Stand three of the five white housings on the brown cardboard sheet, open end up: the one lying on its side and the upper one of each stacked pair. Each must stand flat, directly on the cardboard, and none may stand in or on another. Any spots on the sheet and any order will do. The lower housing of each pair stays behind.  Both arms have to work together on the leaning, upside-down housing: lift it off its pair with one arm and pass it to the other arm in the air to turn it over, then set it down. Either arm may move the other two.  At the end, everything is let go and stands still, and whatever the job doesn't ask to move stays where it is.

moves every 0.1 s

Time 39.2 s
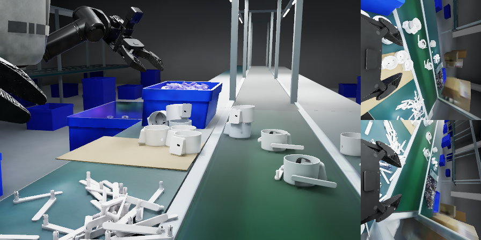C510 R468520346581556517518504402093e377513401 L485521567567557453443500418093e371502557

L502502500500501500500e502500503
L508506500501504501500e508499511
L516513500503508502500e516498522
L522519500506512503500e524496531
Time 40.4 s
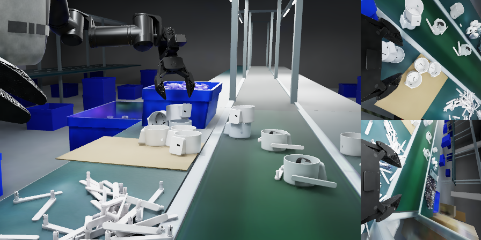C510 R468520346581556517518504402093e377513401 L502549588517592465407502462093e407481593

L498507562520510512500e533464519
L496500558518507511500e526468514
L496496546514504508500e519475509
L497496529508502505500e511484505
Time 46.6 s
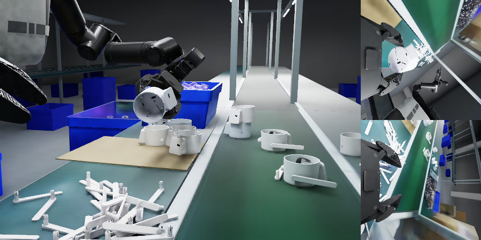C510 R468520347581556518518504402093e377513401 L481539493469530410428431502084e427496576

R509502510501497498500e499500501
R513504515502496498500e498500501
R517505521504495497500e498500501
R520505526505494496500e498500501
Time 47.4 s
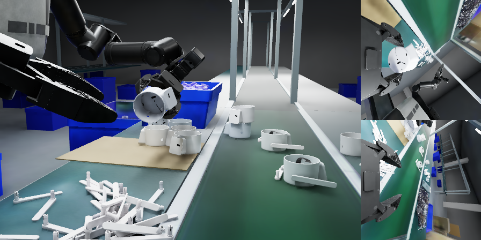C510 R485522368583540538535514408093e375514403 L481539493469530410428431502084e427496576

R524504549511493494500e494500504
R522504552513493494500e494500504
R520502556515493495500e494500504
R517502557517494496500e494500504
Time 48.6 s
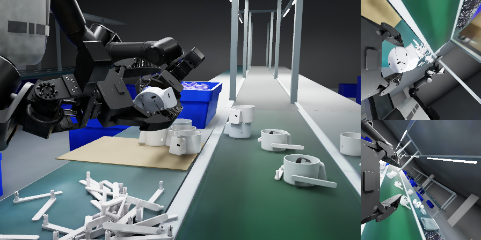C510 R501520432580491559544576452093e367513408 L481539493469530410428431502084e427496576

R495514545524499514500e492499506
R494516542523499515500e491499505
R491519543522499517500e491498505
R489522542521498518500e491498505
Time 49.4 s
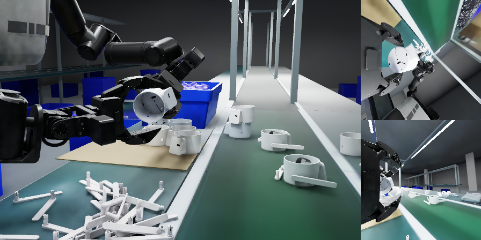C510 R494535465582497557497600509093e361512413 L481539493469530410428431502084e427496576

R477525538515495519500e493498504
R477522536513495518500e493498504
R477521534512495517500e494498504
R477518531511496515500e494498503
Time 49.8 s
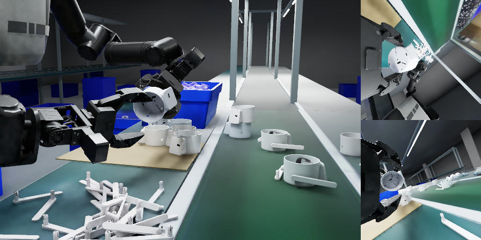C510 R485543479578506562472592527093e359511414 L481539493469530410428431502084e427496576

R478517527509496513500e495498502
R480513524507496511500e496499502
R484510519505497509500e497499502
R488507514504497507500e498499501
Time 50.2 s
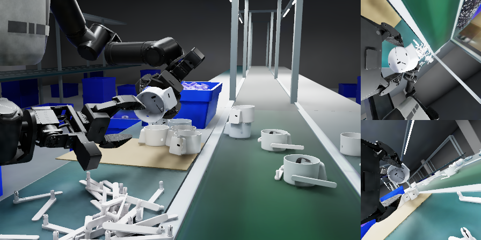C510 R479547487574510566459585534093e357511415 L481539493469530410428431502084e427496576

R492505508503498504500e499500501
R497503503e500500500
R499501501
hold
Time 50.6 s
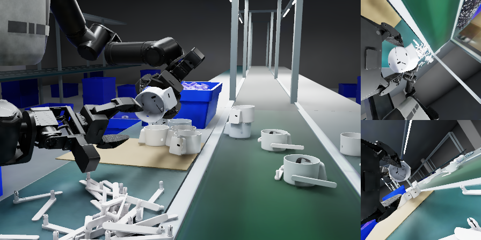C510 R477549489573511568455582535093e357511415 L481539493469530410428431502084e427496576

hold
hold
R502499504498499500460
R503498507497498500460
R505494508498497499460e510503485
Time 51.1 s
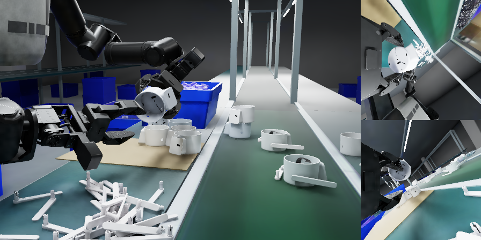C510 R477549490572513568454583532063e358511415 L481539493469530410428431502084e427496576

R504495505499498499460e511503480
R502496507499498499472
R502497508499498500483
R503497507499499500493e509502491
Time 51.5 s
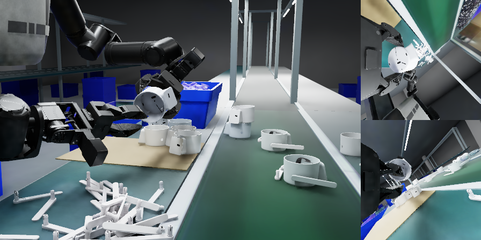C510 R479548492570514570454583530030e361512410 L481539493469530410428431502084e427496576

R504497506e510501488
R501497508
R501497506
R502499504
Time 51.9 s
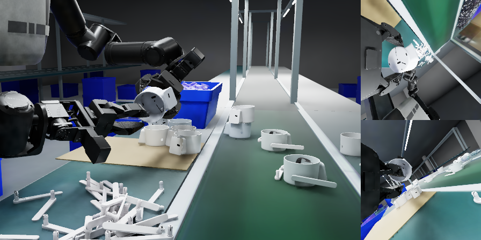C510 R480547494570514570454584530029e363512408 L481539493469530410428431502084e427496576

R502499505499499500500e509501491
R502499505e511501488
R502497506
R502497506
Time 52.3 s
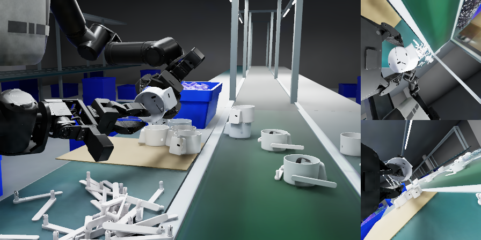C510 R480547496570515570454584529029e366512405 L481539493469530410428431502084e427496576

R502499504
R502500504
R502500505e508501494
R502500505e509501492
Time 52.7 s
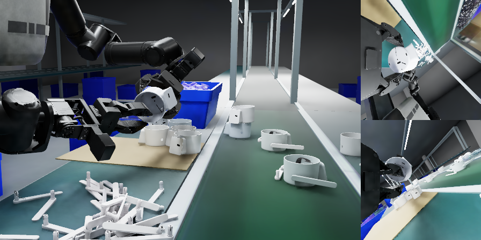C510 R481547497570515570453584529029e368513405 L481539493469530410428431502084e427496576

R500499504500499499472
R500499502500499499472
R499501500500500500481
R500501499500500500492
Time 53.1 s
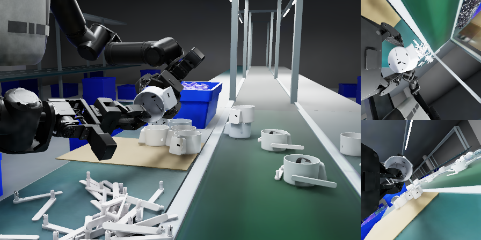C510 R481547498569514571454584529009e369513404 L481539493469530410428431503084e427496576

R500500499500500500492
R500500499500500500492
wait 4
L500500501500500500514
L500500501500500500509
L500500501500500500508
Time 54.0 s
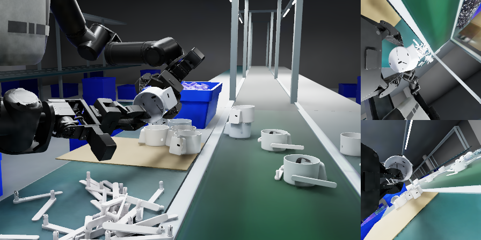C510 R481547498569514571454584529008e369513404 L481539493469530410428431503090e427496576

hold
hold
hold
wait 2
L501499503
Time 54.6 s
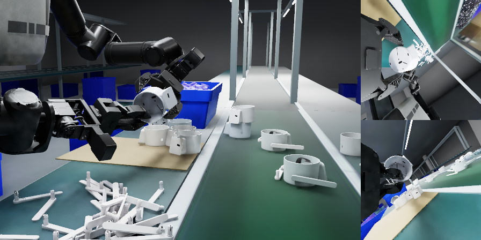C510 R481547498569514571454584529008e369513404 L481539493468530410428431503092e427496576

L502498506
L504497510
L505496512
L506495513
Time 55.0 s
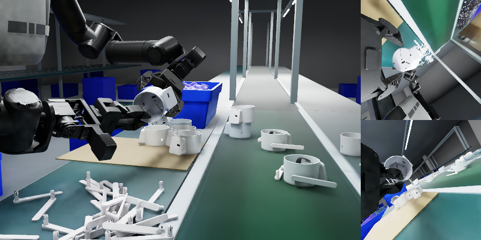C510 R481547498569514571454584529008e369513404 L482538497468530410428431503092e427495578

L507491515
L508487518e505485513
L509476516502497499500e503481517
L508469514504496500500
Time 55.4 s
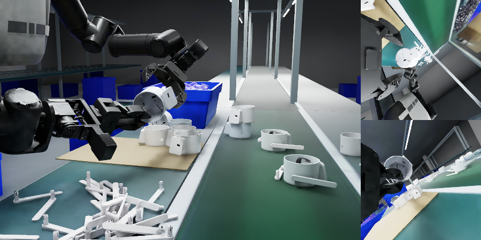C510 R481547498569514571454584529008e369513404 L485531504471531410428430500092e429489583

L504469507502497499500
L504477504501497499500
L501489501
L500496500
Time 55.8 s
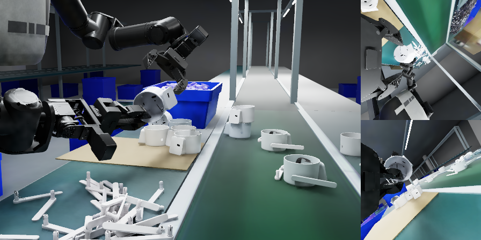C510 R481547498569514571454584529008e369513404 L487523506474532409428431496092e428486586

hold
hold
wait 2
L510502503502498498500e502500499
L537507513506491493500e506502496
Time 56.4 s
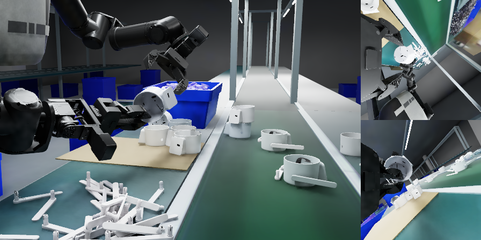C510 R481547498569514571454584529008e369513404 L490524507477536409426433492092e429486585

L574511529511480487500e511505492
L604510549514470483500e515507487
L622505574516462482500e520507483
L625499598516456484500e525506480
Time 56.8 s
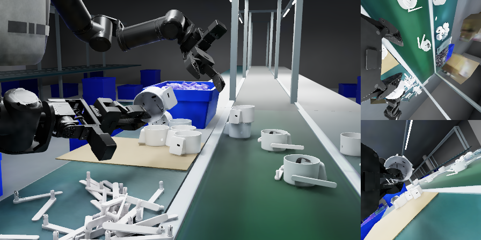C510 R481547498569514571454584529008e369513404 L533529532528556422428459444092e435488580

L614497618516452487500e528505477
L590501628514451492500e530502476
L561509625511453497500e531500475
L533521612508457503500e530497474
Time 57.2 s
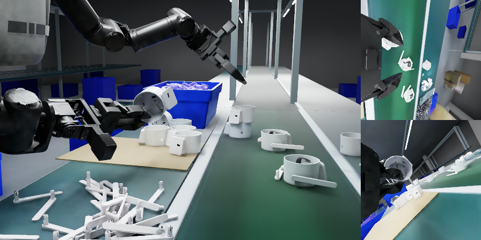C510 R481547498569514571454584529008e369513404 L567533586572565474481483403092e446489571

L510531588505463507500e529495475
L496535561503470509500e525494477
L490535536502477509500e521494480
L490528518501484508500e516494485
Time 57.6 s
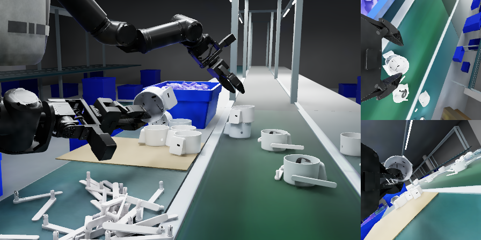C510 R481547498569514571454584529008e369513404 L566545611568573508520491402092e455487563

L494518506499492505500e510495491
L499507500499497502500e505497496
L501502498
L501501496
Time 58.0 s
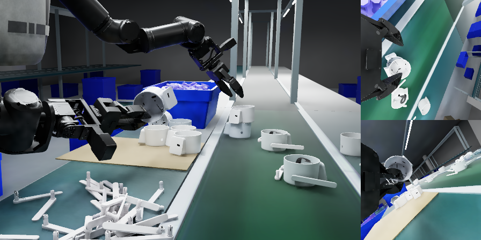C510 R481547498569514571454584529008e369513404 L564549613563576513528492404092e458486561

L500501497
L501501497
hold
hold
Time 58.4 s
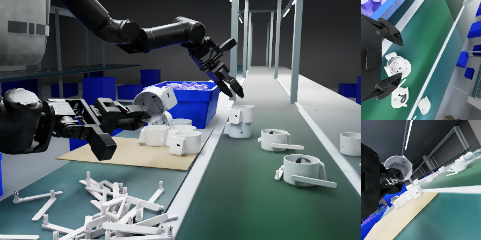C510 R481547498569514571454584529008e369513404 L564549612563576512528492404092e458486560

hold
R498497508498497498493e504501501
R492490529494489493493e515503501
R483482553488478487493e531505501
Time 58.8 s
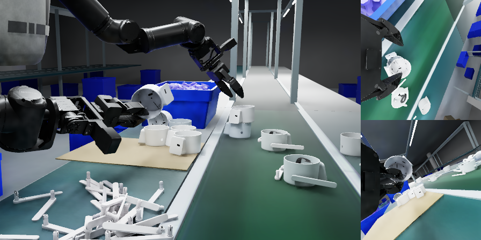C510 R478545506562515577456588518008e374513404 L564549612563576512528492404092e458486560

R472484567480468481493e546504501
R464496565471463475493e557502501
R464515550464462470493e565497501
R473534526458464466493e568490501
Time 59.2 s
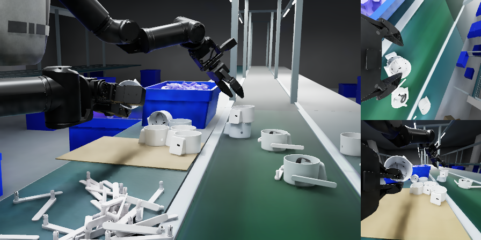C510 R463548529526539588496592460008e395513405 L564549612563576512528492404092e458486560

R494548498453469463493e567484500
R519549473452474461493e564479501
R541538458456480462493e557476501
R554523453462486465493e547476500
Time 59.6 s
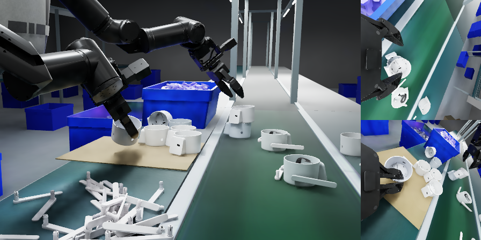C510 R472566518531576557553535423008e418506405 L564549612563576512528492404092e458486560

R551509459471491472493e535479500
R534501474483495483493e521486500
R515500489493498493493e508494500
R504501496
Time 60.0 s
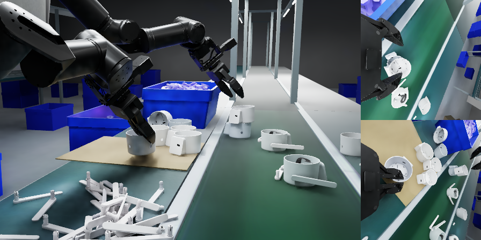C510 R482567509544579543563506423008e426501405 L564549612563576512528492404092e458486560

R502500498
R502500498
R502500498
R502500498
R502500499
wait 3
R501503499 L500504500500501500460
R501506499 L501508500500502499460
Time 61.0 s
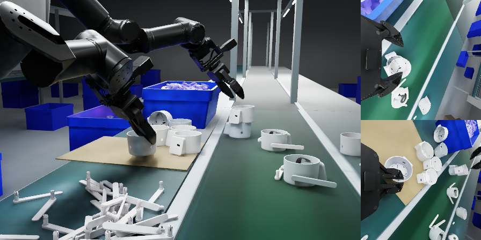C510 R483568508545579542563505422008e426501405 L564550612564576512528492404088e458486560

R499509500 L501512500499502500460
R498511500 L500515502499502500460
R497511501500499501493 L501513501500502500473
R498508501 L501514502500500500483
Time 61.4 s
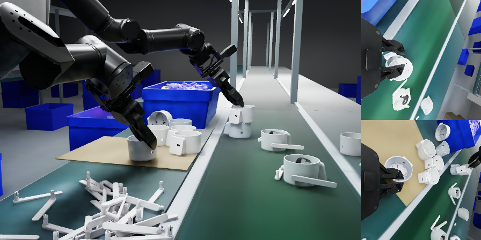C510 R483571508544579542563505423008e426501405 L565556611565576509525491403033e458484561

R499506501 L503513502500500500493
R499504501 L502511502
R498504502e504497500 L501509502
R498503502e505496500 L502508502
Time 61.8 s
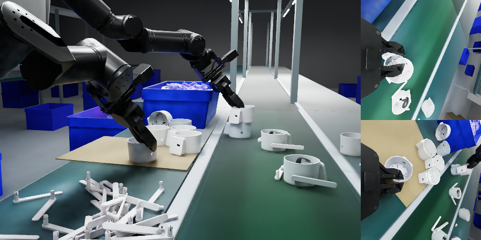C510 R483573508544579542563506423008e427501405 L566560611565576509524491403029e460482562

R498502500499499500523 L501504502500500501471
R498502499499499500523 L499500502500500501471
R498502500500500500519 L499498503500499500481
R499501500500500500508 L499500503500499500494
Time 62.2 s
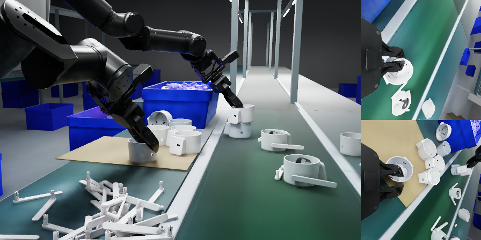C510 R483573508545579542564505423028e427500405 L567561612564576509525491404007e461480563

R499502500 L500500502500500500494
R499502500 L499500501500500500494
hold
hold
